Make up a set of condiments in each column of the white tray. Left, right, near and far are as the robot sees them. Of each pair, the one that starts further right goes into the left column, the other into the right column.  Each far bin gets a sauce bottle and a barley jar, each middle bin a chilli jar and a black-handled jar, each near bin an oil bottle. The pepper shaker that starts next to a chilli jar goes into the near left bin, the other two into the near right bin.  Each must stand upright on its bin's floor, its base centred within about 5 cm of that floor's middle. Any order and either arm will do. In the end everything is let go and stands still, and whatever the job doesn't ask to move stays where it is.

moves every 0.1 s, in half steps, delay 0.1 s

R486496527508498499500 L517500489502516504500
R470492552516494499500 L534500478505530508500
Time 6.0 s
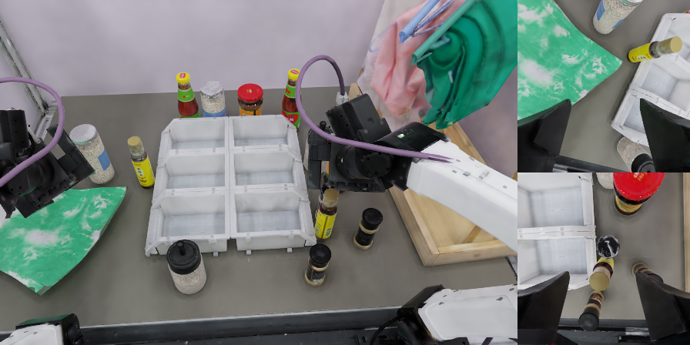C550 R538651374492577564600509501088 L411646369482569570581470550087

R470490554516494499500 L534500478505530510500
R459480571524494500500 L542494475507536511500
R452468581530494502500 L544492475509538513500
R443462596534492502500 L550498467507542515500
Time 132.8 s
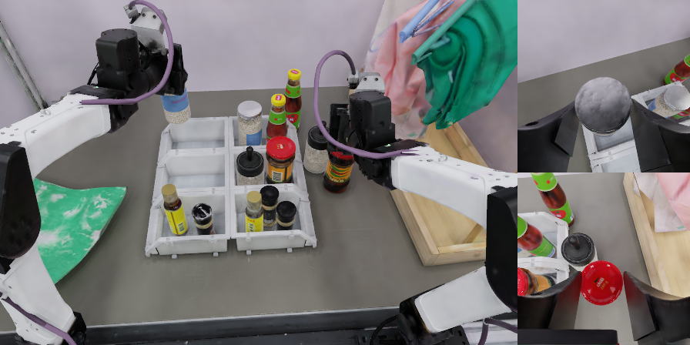C550 R550651409504542591600499496055 L453628432523523594597501476059

L502510500
L502506500
hold
hold
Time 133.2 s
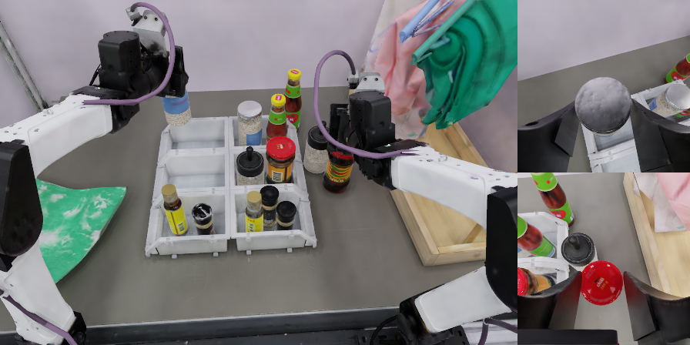C550 R550651409504542591600499496055 L454629433523525594597501476059

hold
R502500500500500500531
R502500500500500500531
R500500500500500500522
R500502498
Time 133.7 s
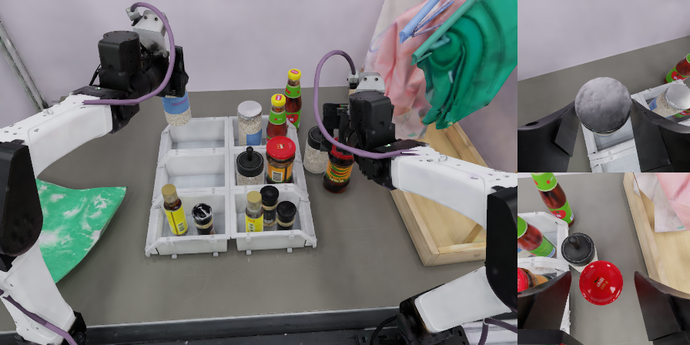C550 R550651409504542591600499496084 L454629433523525594597501476059

R500500498
hold
hold
R498506502 L500528498
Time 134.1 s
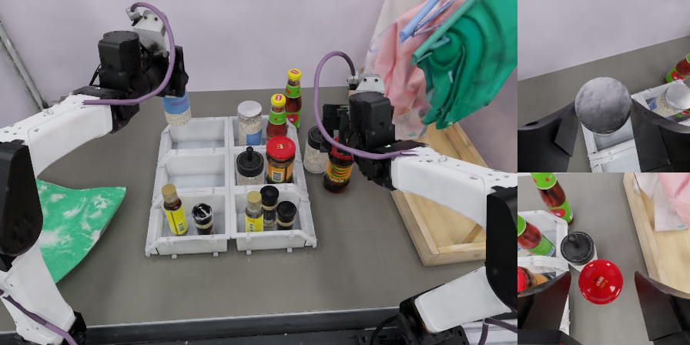C550 R550651408504543590600499496084 L454629433523525594597501476059

R498518502 L500554498
R498526502 L500578500
R496530506 L500582504
R493526510 L501572508
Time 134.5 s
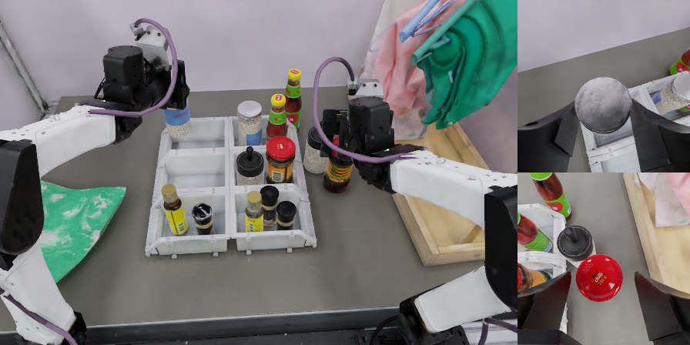C550 R550655407504545589600498496085 L453639431523528593597501476059

R493520512506500502500 L501558510508500499490
R493510514508500503500 L503526512510500497490
R493502514508500505500 L501516514512500497490
R493500514508500505500 L501510512512500497490
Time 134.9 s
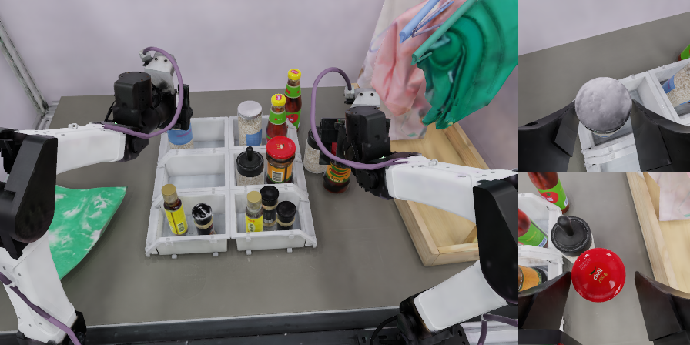C550 R550660407504546589600498496085 L453652431523530593597501476059

R493502512508500503500 L499514510510500497490
R495504510506500502500 L497520508506498498490
R495502510506500502500 L497514508
R495500510506500502500 L496508506
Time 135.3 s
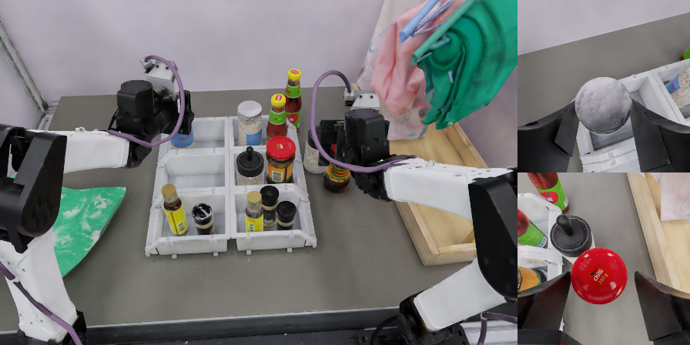C550 R550661407504545589600498496085 L454656432523528593597501476059

R493500510506500502500 L496504506506500498490
R493504510 L496506506506500498490
R495504510 L496512506
R495504510 L494516506
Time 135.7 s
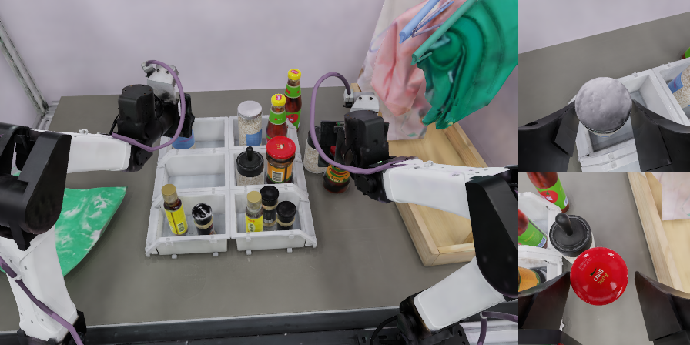C550 R550662407504545589600498496085 L454658432523527594597501476059

R493502508506500502500 L494512506
R493498508506500502500 L494504506
R495496508 L492500505
R495494510 L492500503
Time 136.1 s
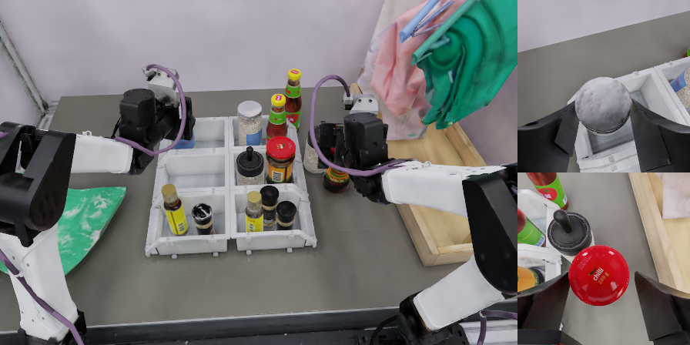C550 R550663407504545589600498496085 L454660432523526594597501476059

R495494510 L492500503
R495494508 L494500502
R495496508
R496496504
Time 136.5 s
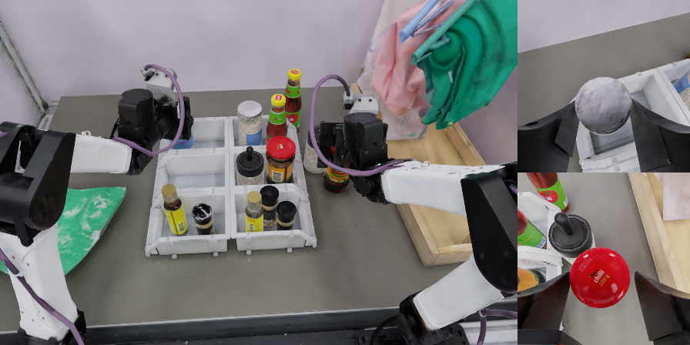C550 R550663408504544590600499496085 L453660433522525594597501477059

R498498502
hold
hold
hold
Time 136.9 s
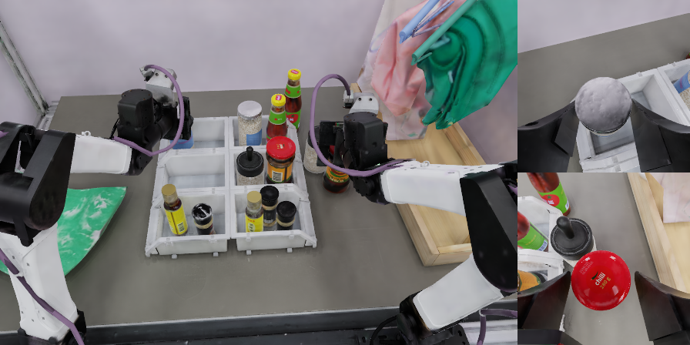C550 R549662409504542591600500496085 L452660433522525594597501477059

hold
R498502500500500500460 L502500500500500500523
R498500500500500500460 L502500500500500500523
R498500500500500500460 L502500500500500500522
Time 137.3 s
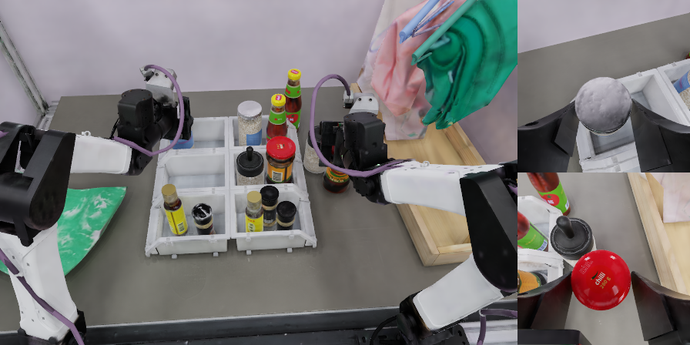C550 R549662409504542591600500496071 L453659433522524595597501477069

R500500500498500500460 L500514496494500502500
R500500500500500500460 L501524492490500503500
R500500500500500500460 L499526492488500503500
L499524492488500503500
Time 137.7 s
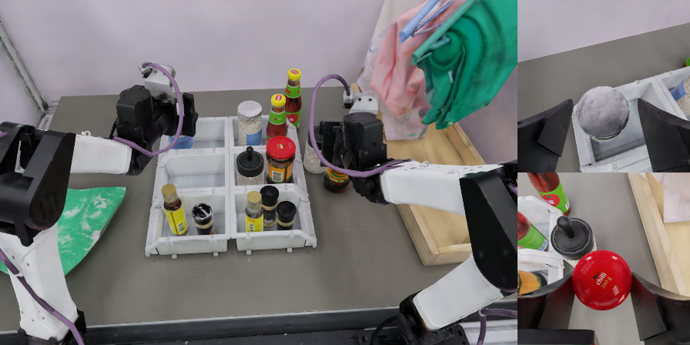C550 R549662409504542591600500496067 L453657434522520595597501477081

R497472512510500503490 L497516482490500503500
R494444526520502505490 L496500472492502501500
R492426534526502508490 L494488468
R496410522522502505490 L491476453
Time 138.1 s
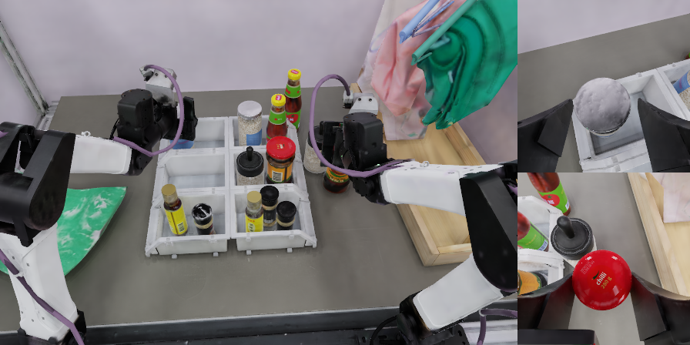C550 R549662409504542591600500496067 L452660432522525594597501477081

R501394512518500505490 L490468447500502500500
R498368500516498505490 L488472445
R493342491520496505490 L487478449498502500500
R490346501526498508490 L490488465
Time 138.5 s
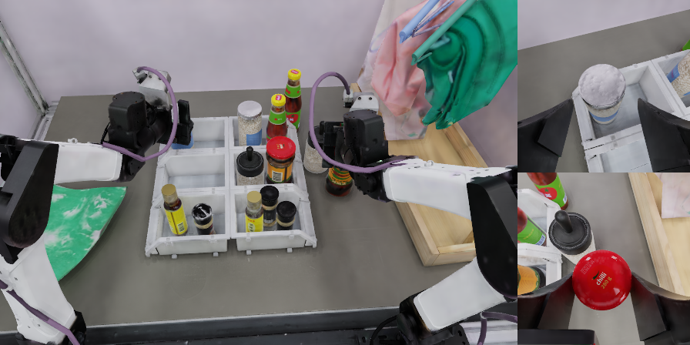C550 R550661406504547588600497496067 L451656425523526594597501476081

R483338507531496510490 L492494467
R476340502531494512490 L488498465496502502500
R469336490527494510490 L485498457
R472348496529494512490 L486494465
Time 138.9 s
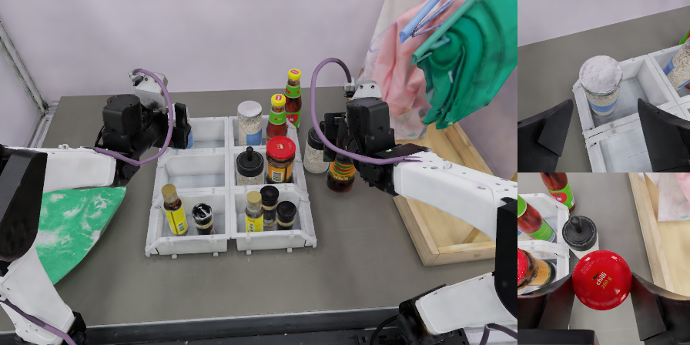C550 R548652402502548588600497500067 L450655421523527593597500476081

R472342496533496514490 L486490469
R470344492533496514490 L484492465498502502500
R459340483529494514490 L479496454
R464350492531494516490 L483494463
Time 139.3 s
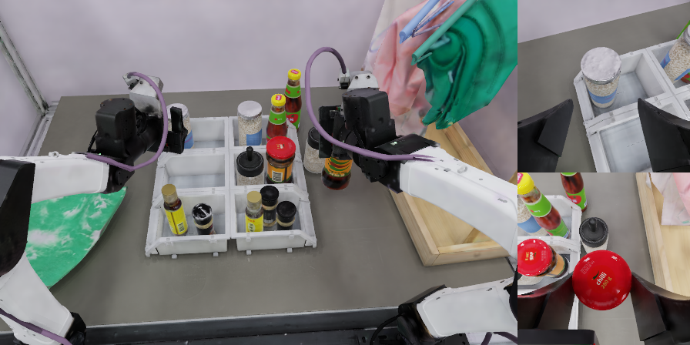C550 R543644398497548588600496506067 L449654416524528593597500475081

R474356498533498518490 L486494471
R474358494531498518490 L486498467498504502500
R461352485527494516490 L479504454494504504500
R462356491529494518490 L481502459496504504500
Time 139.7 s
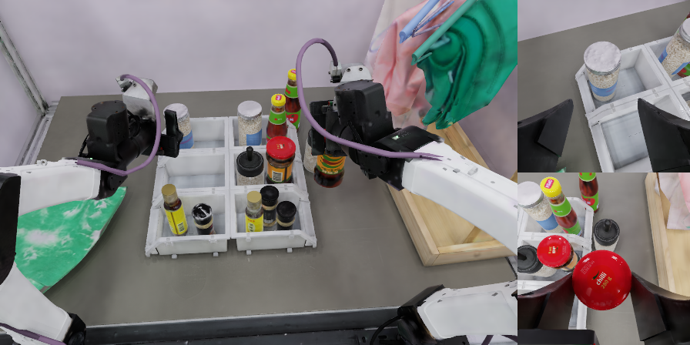C550 R537638394492548587599496511067 L447653412525528593597500474081

R474364500531498520490 L486496471
R476368500529500520490 L488498467
R463364489525496518490 L483506455494504504500
R462362493527494520490 L483504459494502504500
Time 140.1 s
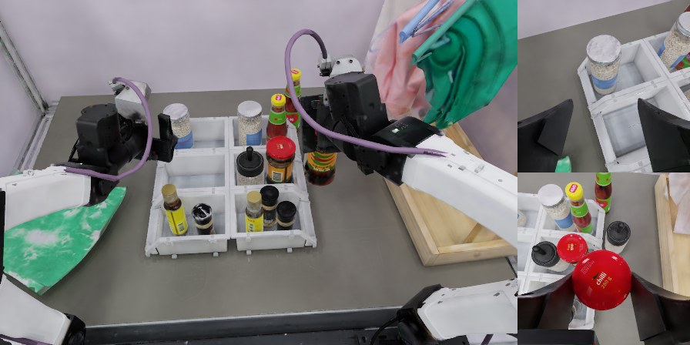C550 R531632391487548587599497516067 L445651407526529592596500473081

R450358497527492522490 L481496457
R448368500523492520490 L481498453496504504500
R436376500519490517490 L476508440492504503500
R422378499517486517490 L474506436492504503500
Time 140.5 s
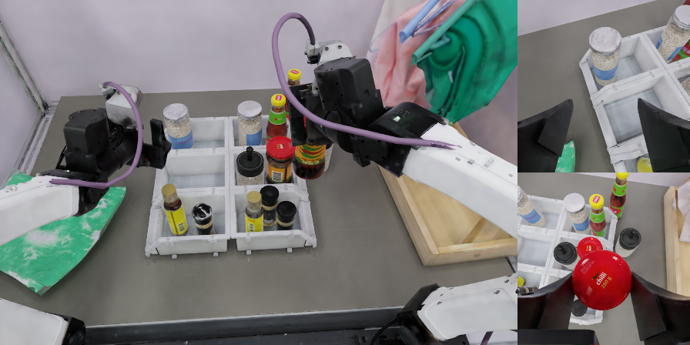C550 R523623388480546586597498524067 L443649401526529592596500473081

R421382505517486519490 L476504436492504503500
R423386509517486519490 L480510435490504503500
R423392513517486519490 L480514435488504503500
R419396514515484519490 L483518433486504505500
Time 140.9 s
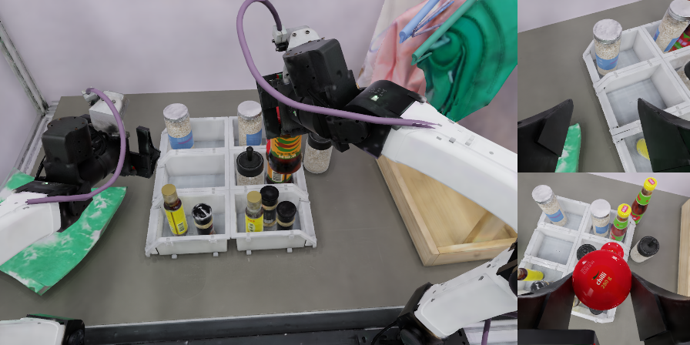C550 R511618387472548583594498533067 L439646393526530592596501472081

R413402516515482519490 L483520433486504505500
R409406516515480519490 L485522431486504505500
R409414518517480519490 L487526431486504503500
R409418518517478519490 L489526429486502503500
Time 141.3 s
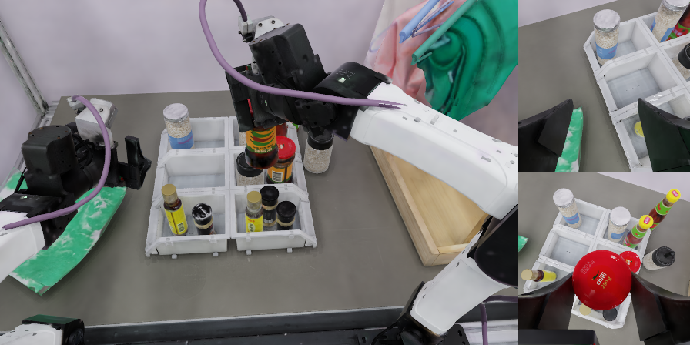C550 R498616389467550580592498540067 L436644384527531591596501471081

R408422522517478521490 L493526431484502503500
R408422524519476521490 L495526431484502505500
R408422526518476523490 L497528432484502505500
R406422528520476523490 L499532432484502505500
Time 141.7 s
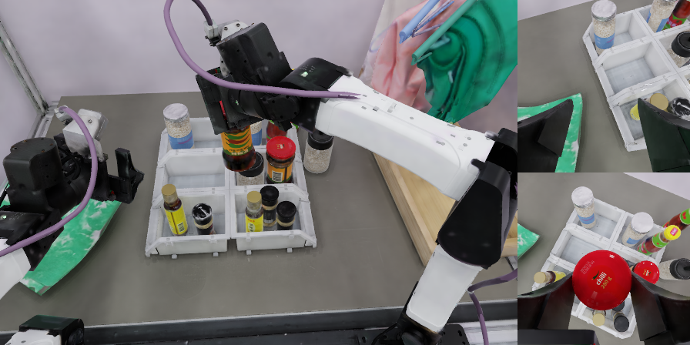C550 R486621391461554574588497548067 L435642375527533591596501471081

R404422529522476526490 L501532432484500505500
R403420533524476528490 L501534432482500505500
R403420533526476530490 L503532434484498505500
R405420536526476532490 L500530436484498505500
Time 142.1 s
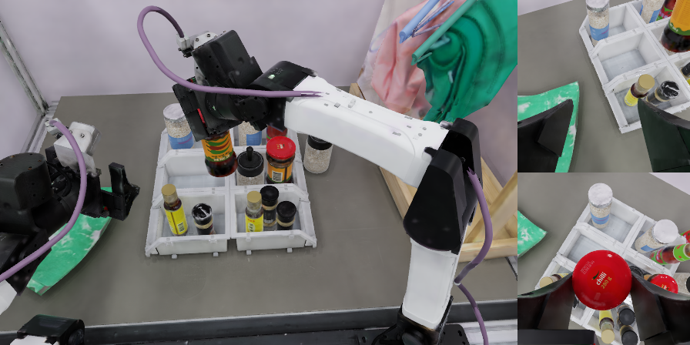C550 R475628393456558569583496556067 L436641365528534590595501470081

R424404531528480534490 L499530454484496503500
R428398531528482534490 L499526458486496501500
R434392534530486534490 L499522462488496501500
R431390535530486534490 L503512462490496499500
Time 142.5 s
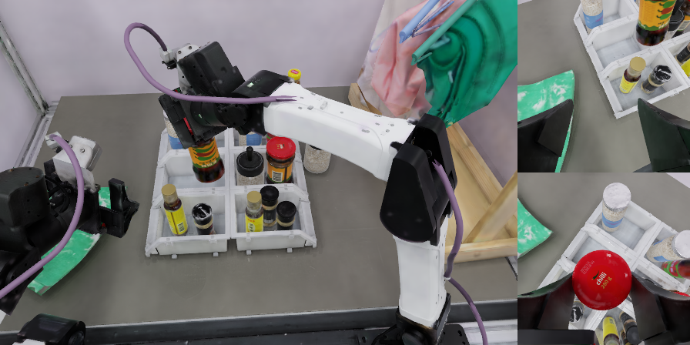C550 R468635396451559564578497562067 L437642358529537588595502468081

R442388532530488534490 L500510474492496499500
R446390528528488534490 L498510478492494499500
R450386527526490534490 L495504482494494500500
R450384527528490534490 L497498482496494498500
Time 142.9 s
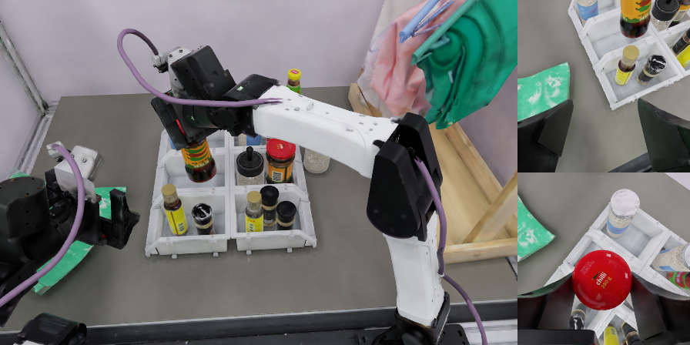C550 R463637397449558563576497565067 L438644353530540587594502467081

R452384529528492534490 L499496484
R454384527528492532490 L497494486
R454384527526492532490 L497492486498496498500
R452382527526490534490 L497488486
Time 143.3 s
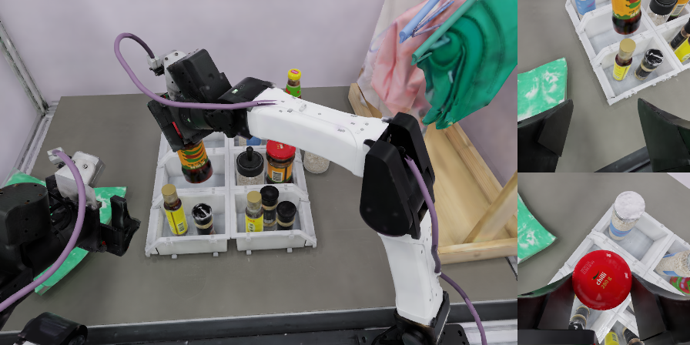C550 R461640399448558562575497566067 L438644351530541586594501466081

R454380525526490534490 L497488490
R460378523526492534490 L498486494
R464374522528494534490 L496486498
R466370524528494534490 L496486500502494498500
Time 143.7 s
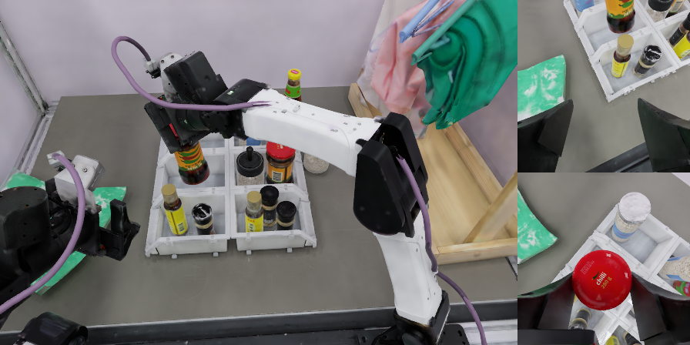C550 R459641399447558561574497567067 L439645349530542585594501466081

R468368524528494534490 L496484500
R470370522528494532490 L498484500
R470370522526496532490 L496486502
R473376520526496532490 L498492502
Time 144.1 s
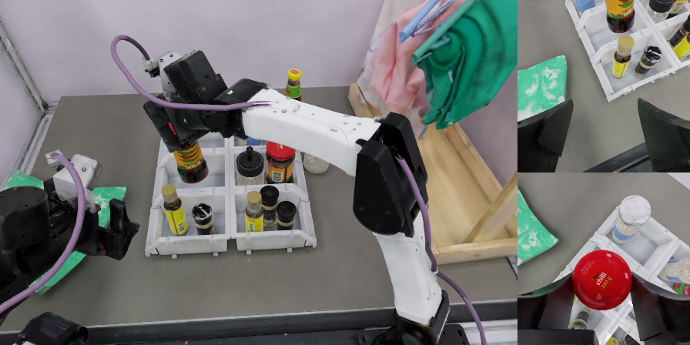C550 R458640399445557561573497568067 L438644349529541586594501467081

R477392518522498530490
R485422513516498523490
R496446506511500515490
R500456502507500511490
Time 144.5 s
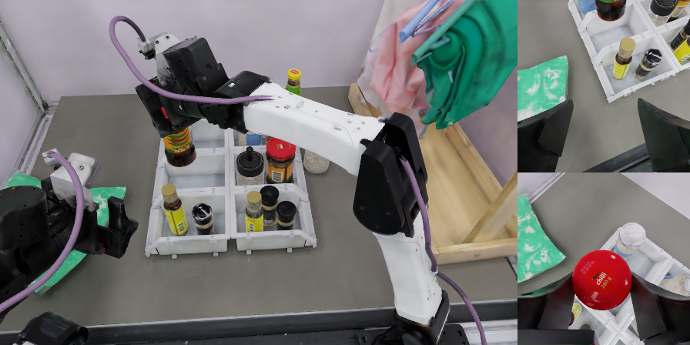C550 R454631402439547564572499569067 L438643349528541587595501469081

R504462500505502508490
R504470500504502506490
R504480500
R502494502
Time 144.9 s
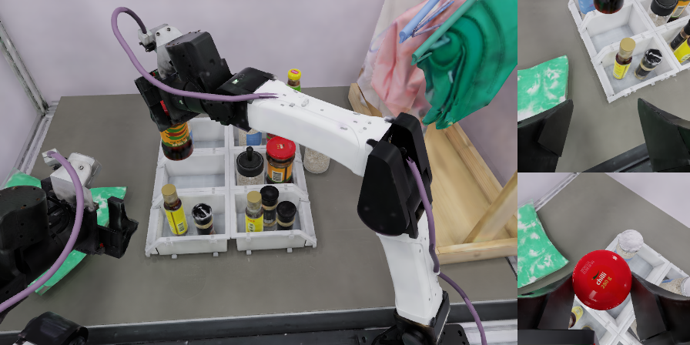C550 R454626402438543565572499569067 L438643349528541587595501469081

R500504502
R500510502
R500510502
R498538500
R496566500
R496592500
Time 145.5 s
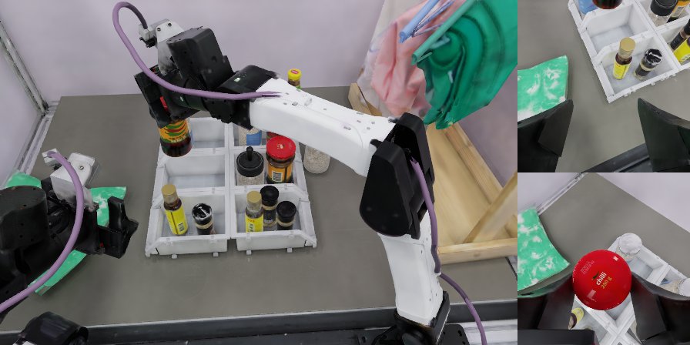C550 R454624402437541566572500569067 L438643349528541587595501469081

R500616498496500494490
R502618496496500494490
R500606500
R498598502
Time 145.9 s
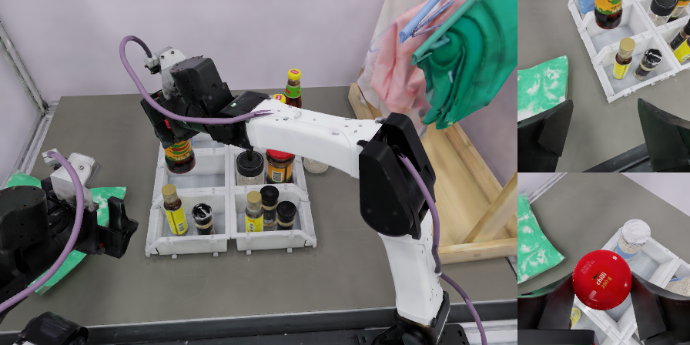C550 R454639401438544565572499569067 L438643349528541587595501469081

R496598504
R496606504
R498620504
R498626504
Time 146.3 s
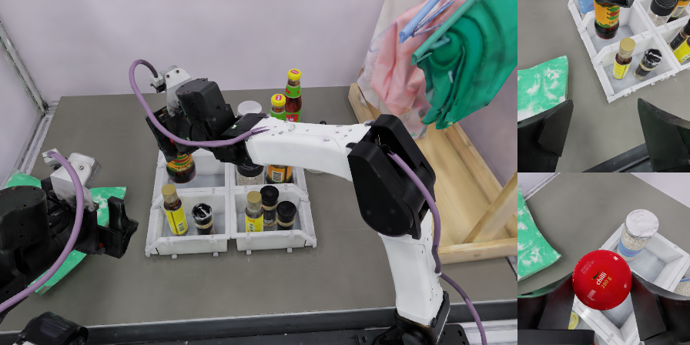C550 R454646401437540566572500569067 L438643349528541587595501469081

R500634504494500494490
R500636502493500491490
R504634500493500491490
R504614498493500491490
